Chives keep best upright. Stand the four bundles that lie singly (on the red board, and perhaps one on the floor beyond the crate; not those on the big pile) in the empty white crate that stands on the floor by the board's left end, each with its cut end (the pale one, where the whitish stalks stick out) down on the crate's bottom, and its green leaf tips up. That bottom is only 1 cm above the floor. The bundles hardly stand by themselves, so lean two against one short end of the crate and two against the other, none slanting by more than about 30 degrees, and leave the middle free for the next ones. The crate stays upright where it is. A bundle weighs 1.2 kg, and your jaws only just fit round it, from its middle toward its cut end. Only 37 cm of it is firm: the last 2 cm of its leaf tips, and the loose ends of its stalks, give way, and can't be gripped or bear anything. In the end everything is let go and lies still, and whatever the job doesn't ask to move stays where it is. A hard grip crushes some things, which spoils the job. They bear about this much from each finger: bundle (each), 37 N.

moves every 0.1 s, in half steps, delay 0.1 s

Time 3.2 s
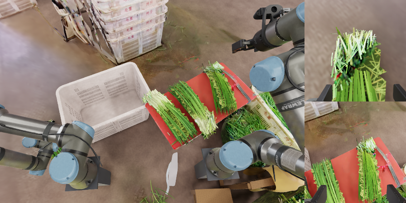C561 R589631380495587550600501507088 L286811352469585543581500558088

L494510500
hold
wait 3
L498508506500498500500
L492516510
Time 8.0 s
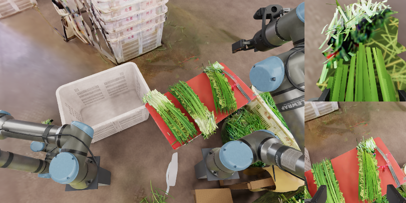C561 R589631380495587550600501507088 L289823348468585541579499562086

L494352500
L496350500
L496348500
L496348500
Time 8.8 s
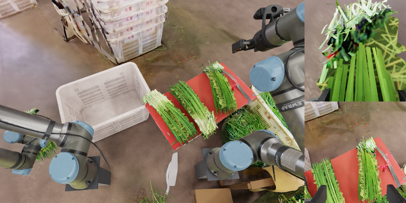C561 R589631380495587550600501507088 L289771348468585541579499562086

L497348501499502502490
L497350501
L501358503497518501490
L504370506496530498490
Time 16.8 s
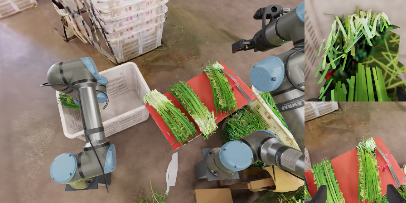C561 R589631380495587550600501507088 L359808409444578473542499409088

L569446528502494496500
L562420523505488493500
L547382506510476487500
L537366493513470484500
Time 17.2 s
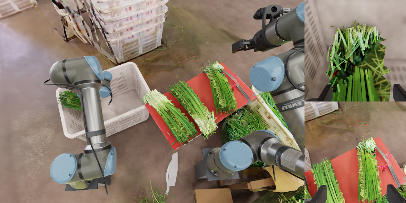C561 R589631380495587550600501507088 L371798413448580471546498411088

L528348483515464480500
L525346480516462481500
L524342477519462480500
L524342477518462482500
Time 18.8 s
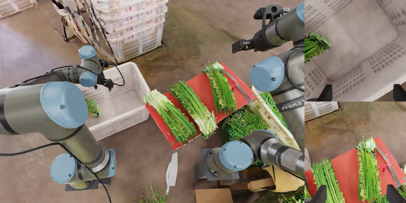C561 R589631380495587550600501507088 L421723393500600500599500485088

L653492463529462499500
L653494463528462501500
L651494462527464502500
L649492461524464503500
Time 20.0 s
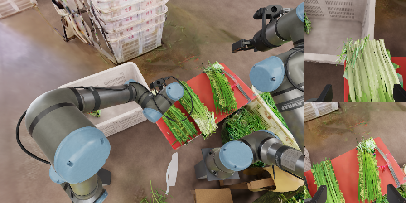C561 R589631380495587550600501507088 L503720372474588539585501553088

L568496482510484506500
L546496488507488503500
L519498497
L509498499
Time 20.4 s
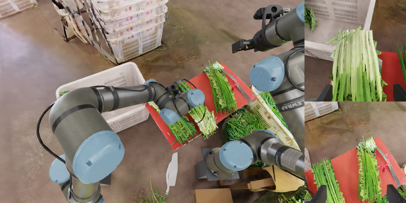C561 R589631380495587550600501507088 L515720369467585542579501561088

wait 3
L490502503500498500500
L480508503500494500500
L464526509500492500500
L460542514500490500500
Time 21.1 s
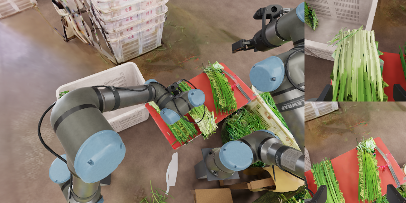C561 R589631380495587550600501507088 L514721369465584541577501563088

L464550520
L475550520
L482542518
L482536517
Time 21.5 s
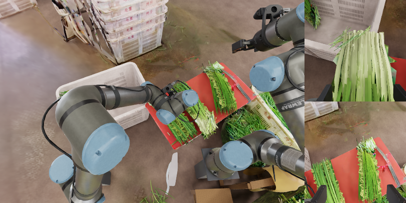C561 R589631380495587550600501507088 L508729372464584540575501566088

L483532515
L485532516
L485534516
L485534516
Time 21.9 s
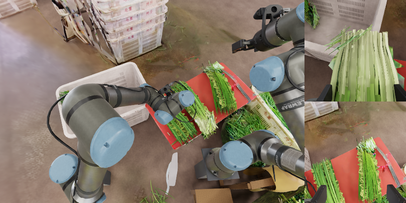C561 R589631380495587550600501507088 L505736376464584540575501566088

L491530507
L496526500
L515516478
L531510461
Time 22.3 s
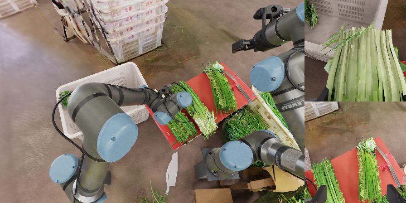C561 R589631380495587550600501507088 L504740376464584540575501566088

L544502449
L543498453
L535496460
L528496468
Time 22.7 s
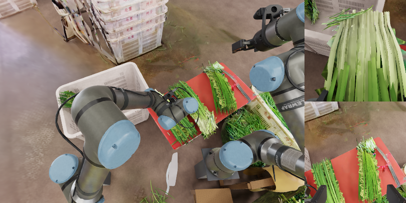C561 R589631380495587550600501507088 L511740368464584540575501566088

L521496474
L521494476
L516496481
L512496486
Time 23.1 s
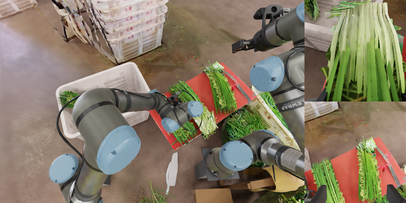C561 R589631380495587550600501507088 L515740364464584540575501566088

L507498492501500498460
L503498497501500498460
L502498501501500498460
L502498501500500500460
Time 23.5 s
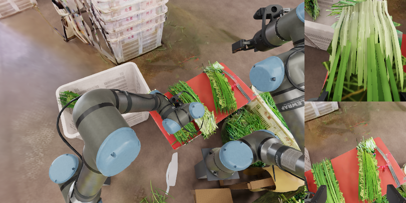C561 R589631380495587550600501507088 L516739362464584540575501566086

L502498501500500500460
hold
hold
hold
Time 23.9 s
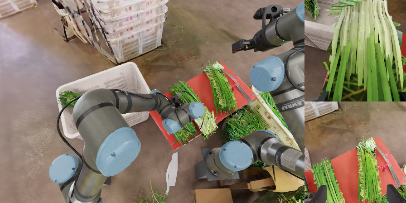C561 R589631380495587550600501507088 L517739362464584540575501566086

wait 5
L500492500
L500484500
L500460500
L500442500
L500414500501506498490
L500400500499512497490
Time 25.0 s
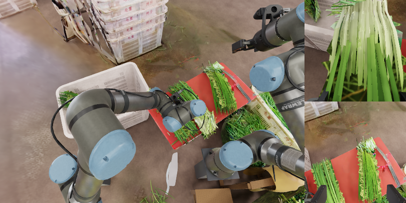C561 R589631380495587550600501507088 L517732362464584540575501566086

L488396502497528497490
L475404503493540497490
L448426507493550497490
L430444508491552496490
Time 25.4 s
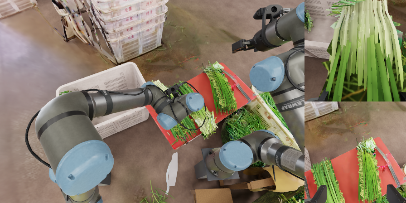C561 R589631380495587550600501507088 L514714363474586544586501551086

L394478511491554496490
L376494514491554496490
L354516514490554498490
L350520515492554499490
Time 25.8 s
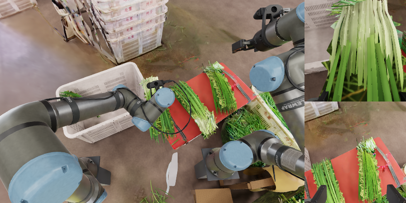C561 R589631380495587550600501507088 L495709365491589544598500519086

L345526515492556499490
L344526517492556499490
L344526517489554500490
L344526517490554503490
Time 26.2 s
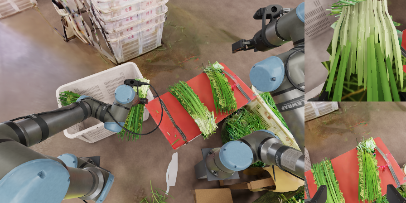C561 R589631380495587550600501507088 L467714368507592539599500483086

L345528515490554503490
L346528513492556503490
L344528512491554505490
L344528512491554505490
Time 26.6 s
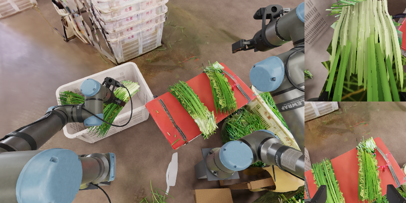C561 R589631380495587550600501507088 L439718371517594530587500451086

L344528512491554505490
L344526517491556505490
L353526516493552506490
L363524513493548506490
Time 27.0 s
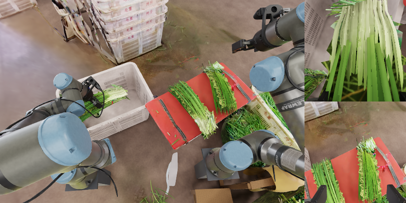C561 R589631380495587550600501507088 L407724374522596517562500421086

L389520509496538505490
L406516507496532505490
L442512505497522501490
L460508503499516502490
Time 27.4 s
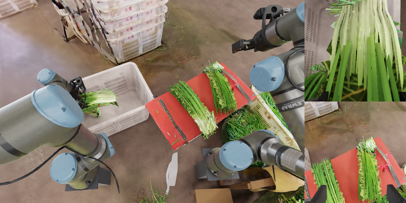C561 R589631380495587550600501507088 L390726375522597510545499411086

L485506500500506500490
L493504501
hold
hold
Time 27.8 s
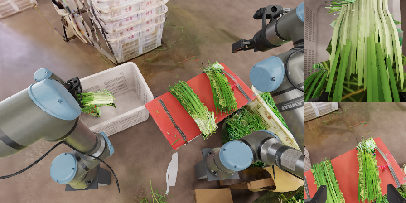C561 R589631380495587550600501507088 L387727375522597509541499409086

hold
L499512502499500502490
L497524501498500504490
L497560503494500509490
L494588504493500512490
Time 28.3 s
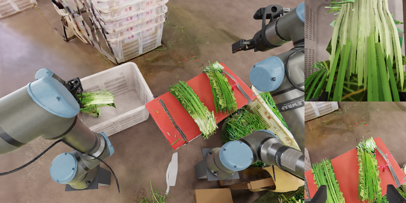C561 R589631380495587550600501507088 L386730376520598509541500409086

L493620508491500518490
L491632507490500520490
L491638505488500523490
L490634504488500525490
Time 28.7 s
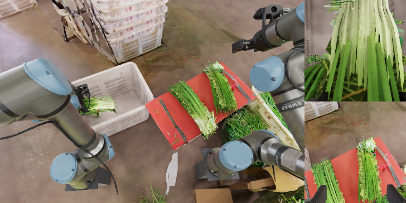C561 R589631380495587550600501507088 L384751378509600503541499409086

L487622501485500531490
L483612500484500534490
L480596492480500539490
L477586488478500543490
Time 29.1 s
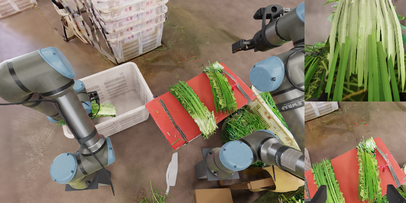C561 R589631380495587550600501507088 L382773378489599494541499409086

L472574484479500546490
L470570484479502546490
L467566480480502544490
L465562479479500541490
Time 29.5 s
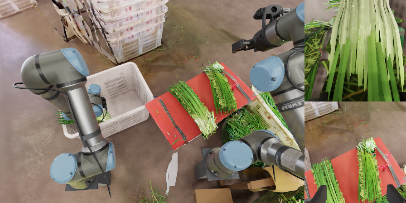C561 R589631380495587550600501507088 L377786376462591482541499409086

L471554482484500534490
L477546487487500527490
L489536491491500516490
L494528493494500509490
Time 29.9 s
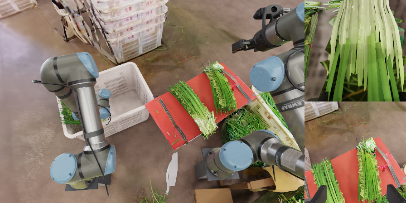C561 R589631380495587550600501507088 L372796374444579474541499409086

L500522496
L502522496498500504490
L501516498
L500512496
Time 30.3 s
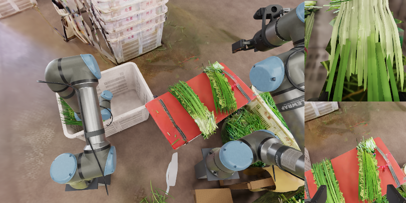C561 R589631380495587550600501507088 L371800374442577473541499409086

L500504496
L500502496
L499500497499500502514
hold
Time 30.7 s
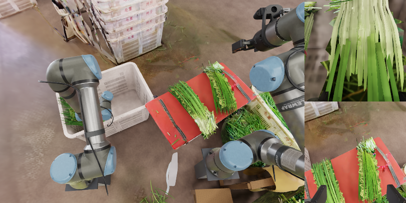C561 R589631380495587550600501507088 L372801373442577473542499409086

hold
hold
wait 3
R498506499500494500500 L503506499
R496512498500488500500 L504508500
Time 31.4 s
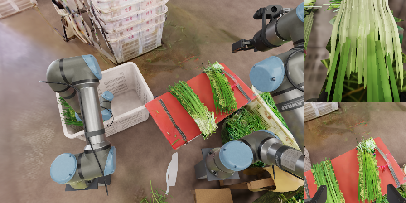C561 R589631380495587550600501507088 L371801373441576473541499409088

R489526495500470500500 L507518503
R485538494500456500500 L510524506
R480552492500440500500 L518530509
R477558493500432500500 L523528512
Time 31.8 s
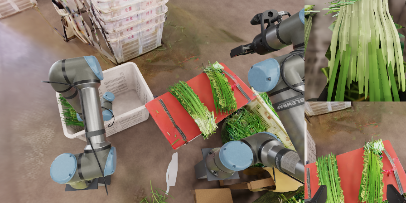C561 R587636379485587548596501527088 L373805374441576472541499409088

R475562492502428501500 L543506522
R476562490502428501500 L560486529
R477564488502430501500 L565446531502500494500
R476562490500430500500 L559424530504500491500
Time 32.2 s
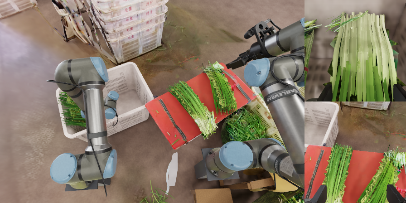C561 R583647378466586537575501566088 L381805377442576472541498409088

R477564488500430500500 L541386521509500482500
R477562488500428500500 L530368516512500477500
R477562488502428501500 L517350507514500471500
R477562488500428500500 L514346508515500469500
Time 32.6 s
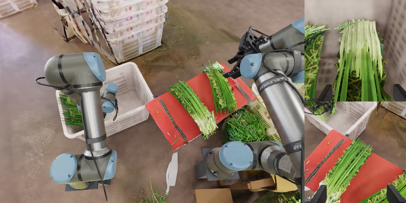C561 R579658376453586519538501592088 L389785380451584476541498409088

R477560488500430500500 L513344505516500470500
R479560489500428500500 L512342507516500470500
R477560488502428501500 L511344505515500469500
R479560489502428501500 L507344503515500469500
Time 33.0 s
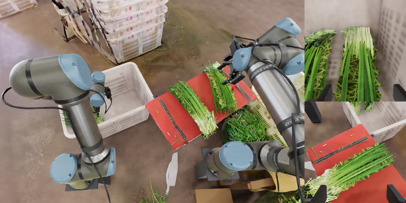C561 R574671373449586493488501599088 L392753381471595486541499409088

R479560489500430500500 L495354496515500469500
R479560489499428502500 L482362491515498469500
R479562489499428502500 L459378479515498469500
R479562489499428502500 L444386473515500469500
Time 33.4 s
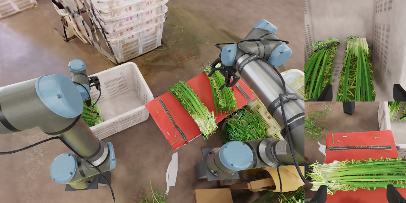C561 R571681371455586474450500587088 L390731380488599493541499409088

R480562490500430500500 L419400461516500470500
R480560490500428500500 L407410453516500470500
R480560490500428500500 L387420448516498472500
R480560492500428500500 L381426443514500471500
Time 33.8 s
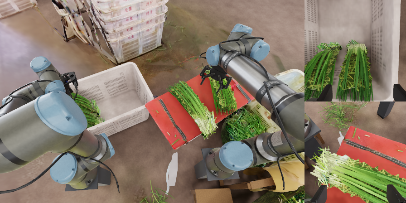C561 R567692369471585457417500556088 L376713372508600503541499409088

R480560492499428502500 L373428440515500469500
R482562491499428502500 L373428440515500469500
R480564490499428502500 L373428440516500470500
R482564491500430500500 L375428441514500471500
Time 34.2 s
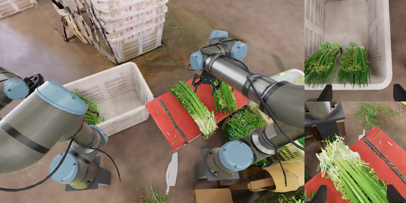C561 R564703368492585448401499514088 L353700361527596511541499409088

R481560492500430500500 L378430440514500471500
R482558491498432499500 L379432442514500471500
R483550493498442499500 L397442450512500475500
R487544495500450500500 L413452458510500480500
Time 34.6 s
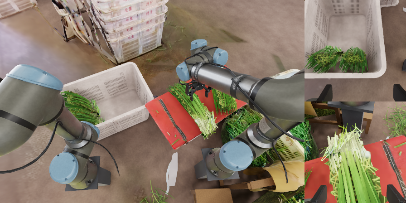C561 R560715366517585450406499466088 L329687350546586520541500409088

R493530497500468500500 L444468473507500488500
R495520496500478500500 L460478482506500491500
R496508498500492500500 L483490493
R498504499 L491496496
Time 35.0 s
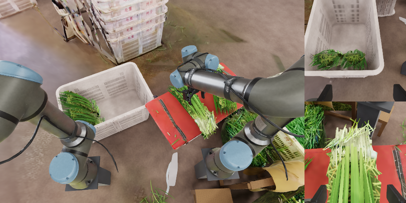C561 R559719366525585454413499451088 L321682346552582523541500409088

hold
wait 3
R504508495
R508518490
R518538477
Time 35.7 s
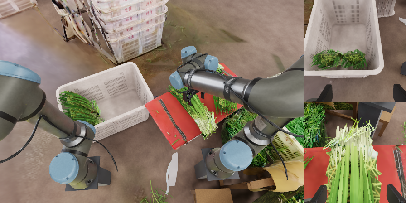C561 R559720365525585454413499451088 L321682346552582523541500409088

R525552469
R527556466
R523550470
R517542474
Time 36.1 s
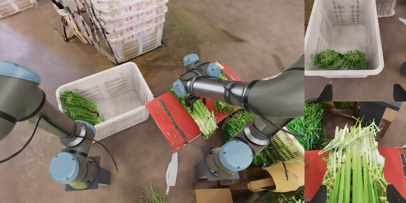C561 R563729360525585454413499451088 L321682346552582523541500409088

R514536476
R512532477
R512532477
R512532477
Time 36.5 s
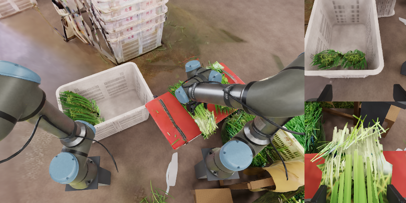C561 R566735356525585454413499451088 L321682346552582523541500409088

R512532477
R509530484
R503526493
R488516519
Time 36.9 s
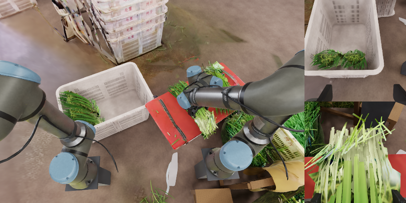C561 R567741352525585454413499451088 L321682346552582523541500409088

R477508540
R468500558
R469498556
R474496548
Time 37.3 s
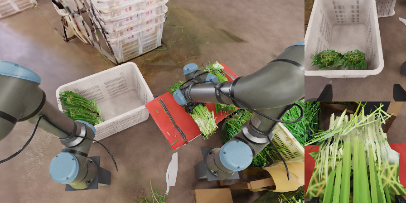C561 R563742359525585454413499451088 L321682346552582523541500409088

R481494537
R485494531
R484494528
R487496521
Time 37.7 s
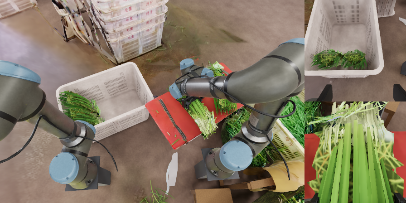C561 R559741366525585454413499451088 L321682346552582523541500409088

R491496516
R497498507498498499460
R498500504500498500460
R500502500500500500460
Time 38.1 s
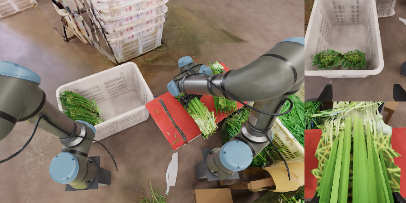C561 R558740369525585454413499451087 L321682346552582523541500409088

R500502500500500500460
R500502500498500499460
hold
hold
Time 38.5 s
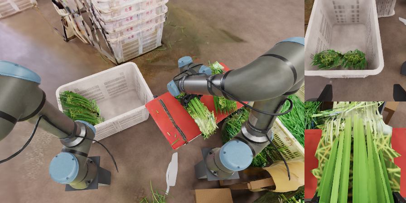C561 R558740369525585454413499451087 L321682346552582523541500409088

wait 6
R500494500
R500484500
R500460500
R498442504
